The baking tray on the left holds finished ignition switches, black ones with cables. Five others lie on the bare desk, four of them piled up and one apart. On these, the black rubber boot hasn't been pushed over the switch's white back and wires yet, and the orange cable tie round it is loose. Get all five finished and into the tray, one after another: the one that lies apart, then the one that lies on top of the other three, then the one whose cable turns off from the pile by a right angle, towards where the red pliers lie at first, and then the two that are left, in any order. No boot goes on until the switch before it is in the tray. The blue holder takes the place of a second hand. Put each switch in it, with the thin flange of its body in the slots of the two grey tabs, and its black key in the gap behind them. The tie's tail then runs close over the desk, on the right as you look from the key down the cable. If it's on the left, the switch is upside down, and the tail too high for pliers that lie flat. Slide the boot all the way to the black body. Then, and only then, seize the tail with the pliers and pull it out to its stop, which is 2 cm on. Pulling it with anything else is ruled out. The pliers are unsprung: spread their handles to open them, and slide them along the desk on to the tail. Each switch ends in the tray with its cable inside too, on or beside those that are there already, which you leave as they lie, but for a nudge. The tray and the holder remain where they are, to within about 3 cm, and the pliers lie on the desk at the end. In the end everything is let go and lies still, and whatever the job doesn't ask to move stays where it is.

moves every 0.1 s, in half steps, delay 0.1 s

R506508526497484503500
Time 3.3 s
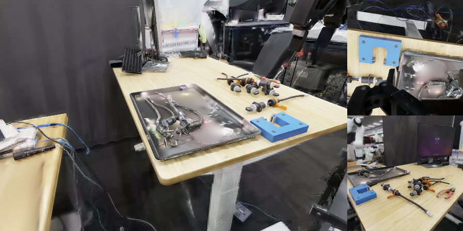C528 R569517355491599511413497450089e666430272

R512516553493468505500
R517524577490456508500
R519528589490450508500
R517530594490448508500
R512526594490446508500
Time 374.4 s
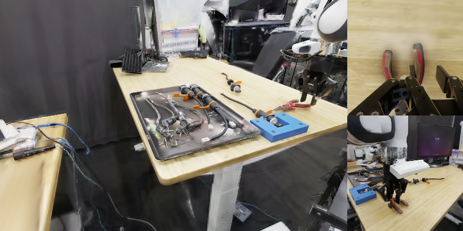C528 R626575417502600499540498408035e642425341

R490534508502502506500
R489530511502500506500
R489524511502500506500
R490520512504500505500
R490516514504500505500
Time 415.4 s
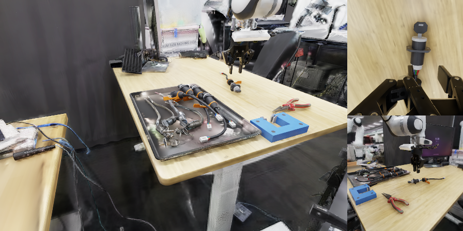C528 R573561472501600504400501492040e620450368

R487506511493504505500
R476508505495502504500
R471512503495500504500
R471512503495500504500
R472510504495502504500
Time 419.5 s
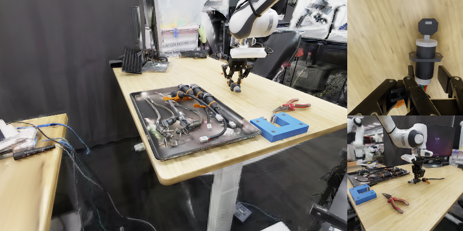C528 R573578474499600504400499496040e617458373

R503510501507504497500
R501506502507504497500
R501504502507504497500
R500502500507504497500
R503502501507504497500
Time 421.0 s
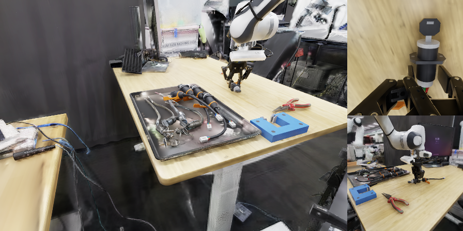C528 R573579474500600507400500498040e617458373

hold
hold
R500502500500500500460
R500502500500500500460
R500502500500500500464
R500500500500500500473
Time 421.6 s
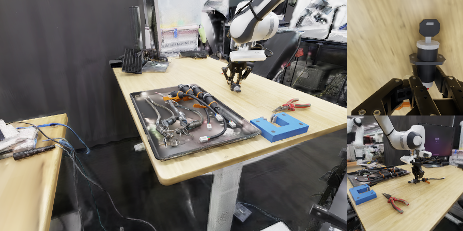C528 R573579474500600507400500498027e617457372

R500500500500500500473
R500500500500500500473
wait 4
R500452500496500500490
R500404500492500501490
R500360500487500501490
R496330501485500501490
R493344466486494503490
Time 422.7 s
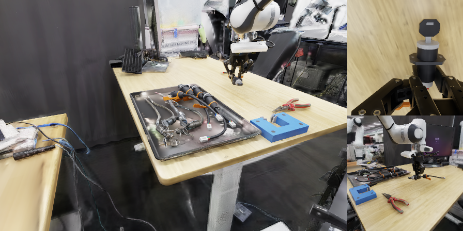C528 R574568474503600505400503498027e617453370

R494370434487488505490
R496424405490484506490
R502464388491484505490
R507488379493482505490
R505496406496486506490
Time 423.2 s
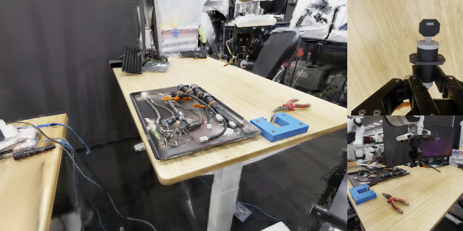C528 R574549463503600500400503494027e620442361

R504494411498486507490
R504490411498484507490
R503488402500484506490
R502486420500486506490
R502486416500486506490
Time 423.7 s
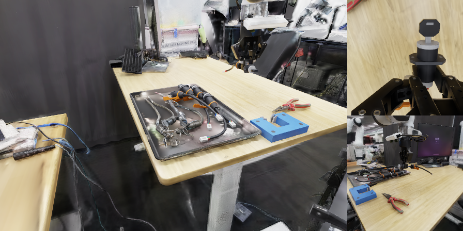C528 R575550446504600499401504487027e622433351

R501486414501484508490
R503486407501484508490
R501486425503486507490
R502484422502486506490
R501482418502484506490
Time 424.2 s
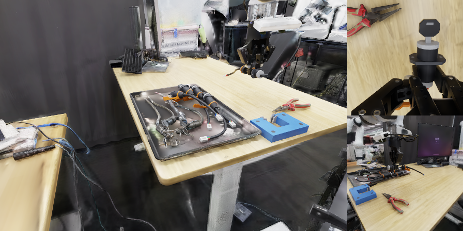C528 R577550431504600498402504480027e624426340

R500484410502484506490
R499484430502486506490
R500482427502486506490
R499482423503484507490
R497484413503484507490
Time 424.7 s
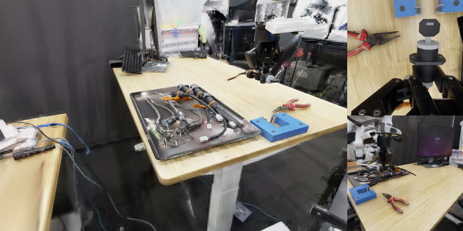C528 R578550416505600498404504473027e626421329

R495482431505486507490
R494500434504486505490
R494518438504486505490
R490520452502488506490
R487534473502490506490
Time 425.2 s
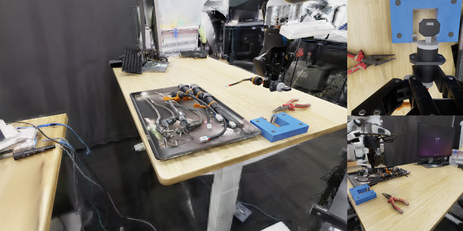C528 R580553401505600498406504467027e627419320

R485536493503494507490
R482538505503494507490
R480528510502494506490
R479528512502494506490
R479524517501494504490
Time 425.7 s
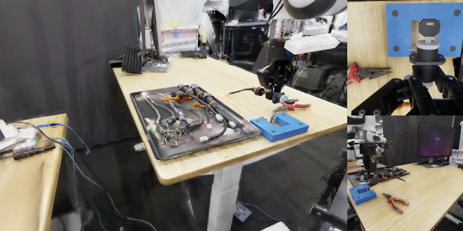C528 R581560397504600499406503466027e627419320

R481524518501496504490
R481522518
R481520518
R482518520
R484518519
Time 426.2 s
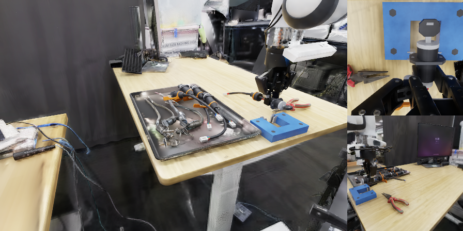C528 R580564397503600499407503465027e626420324

R484516521
R484510521
R486506520
R486500520
R486498520
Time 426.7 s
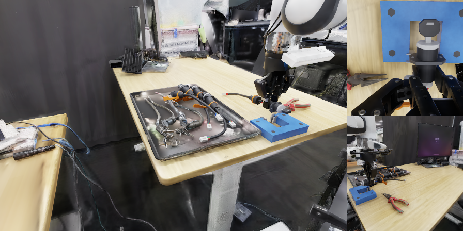C528 R580567396503600498407503464027e625421327

R486498520
R486498520
R488498520
R489498517
R492500514
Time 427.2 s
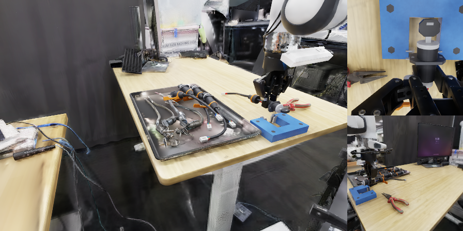C528 R579567398503600500407502464027e625421327

R495500508
hold
hold
hold
R500498496
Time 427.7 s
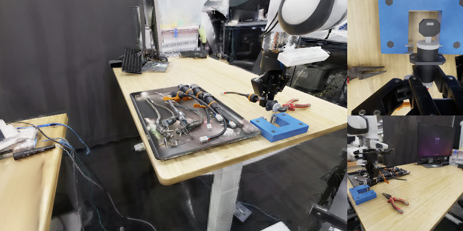C528 R578567400502600500407502464027e625421329

R500498496
R500498496
R501498497
R501498497
R503498497
R503498497
R503498497
R503498497
R503498497
R503498497
R503498497
R501506497503500501490
R502512499
R502518499505500502490
R500522500508500503490
R499526503508502505490
R497530503508502505490
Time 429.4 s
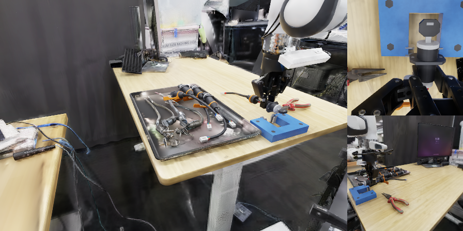C528 R579568399502600501407502464027e625422329

R498526505508500503490
R496522506506500504490
R497516508
R497512508
R498510507
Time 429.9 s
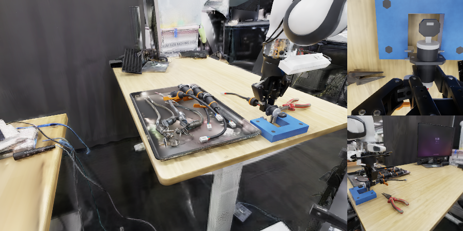C528 R579571398502600503406503465027e624422330

R498510507
R498510505
R499508503
R498504501
hold
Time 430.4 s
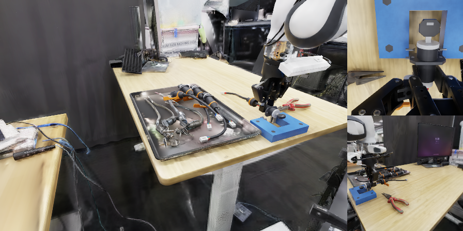C528 R579572399500600504406502465027e624422331

hold
R497498499
hold
hold
R500502500
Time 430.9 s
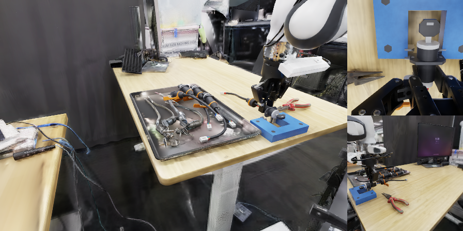C528 R578572399500600505406502465027e624423332

R501508502
R501512502
R500518500
R499522498
R497524499
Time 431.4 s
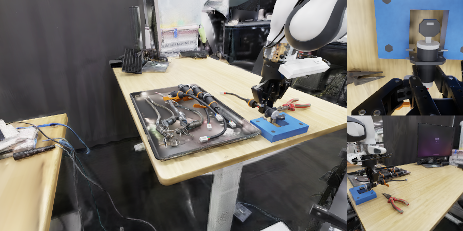C528 R579573399500600505407502464027e624423333

R497520499
R497520499
R498520501
R498518501
R497520499
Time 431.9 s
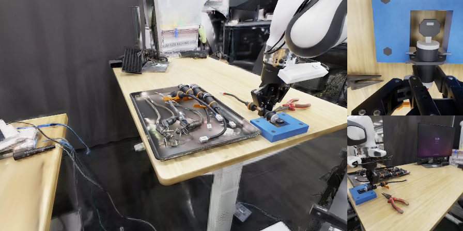C528 R579576399500600505407502464027e623424335

R497522499
R497520499
R498516501
R498512501
R498508501
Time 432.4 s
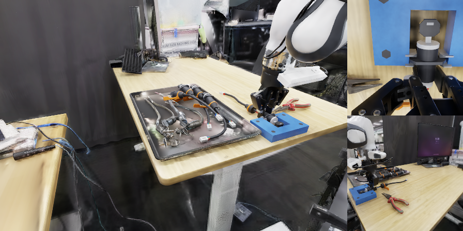C528 R579579399500600505407502464027e623425337

R498506501
R498506501
R498506501
R498506501
R498506501
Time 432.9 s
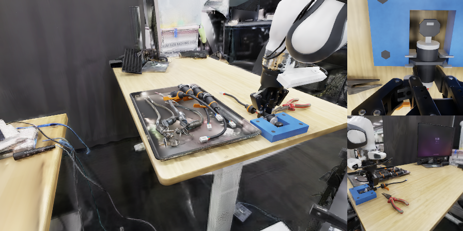C528 R578579399500600505406502465027e623425338

R500506500
R501506497
R501504497
R501504497
R501504497497500499514
R501504497497500499513
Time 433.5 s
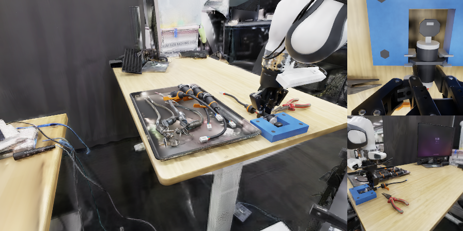C528 R578579399500600505406502465027e622425338

R501504497497500499513
R502502499497500499506
hold
R501494502
R501492502
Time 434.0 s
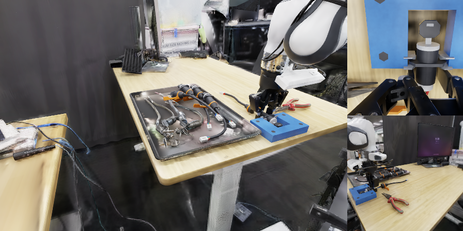C528 R578580399500600504406502465040e622426339

R502494499
R502494499
R501494497
R501494497
R502466499
R500438500
R489438528497498499500
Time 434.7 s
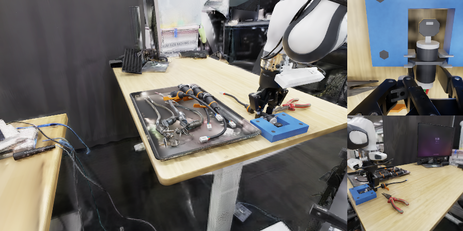C528 R578579399500600503406502466040e622426339

R481448557494496500500
R479470564494496500500
R473492575492496501492
R467510581489496500492
R470520563490496502494
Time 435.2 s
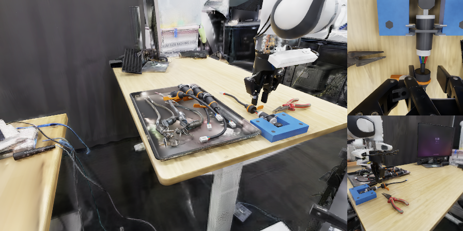C528 R575569408502600502406502465035e623424336

R469526570492496501500
R471528575493496503500
R474536572494496502500
R477544569
R486558548
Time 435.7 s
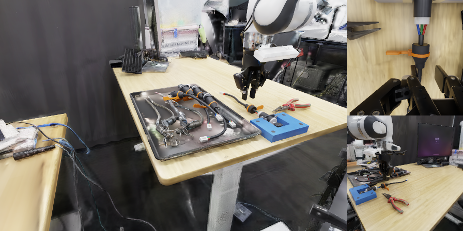C528 R570570419501600498406500465032e621429345

R492566531
R499560513497496499490
R502550506500496500490
R505534496502496499493
R507522491
